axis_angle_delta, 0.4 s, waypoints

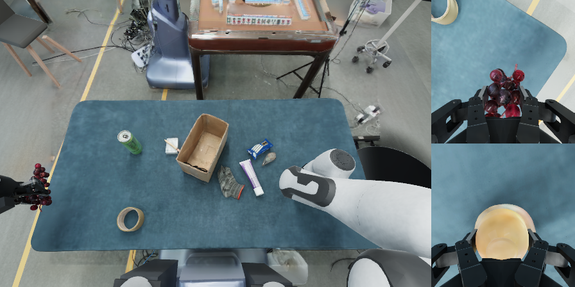R 432 -378 25, 0 0 -100, -93 36 0, 62. L 319 553 221, 0 0 -100, -53 85 0, 41. Camera 243 -27 862, 40 1 -91, 3 -100 0

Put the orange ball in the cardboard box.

right position: -0.1 1.1 2.9; rotation: 0.38 0.81 0.45 0.3; gripper: 6.2
left position: 0.0 -0.1 0.0; rotation: -0.32 -0.63 -0.71 0.4; gripper: 0.1
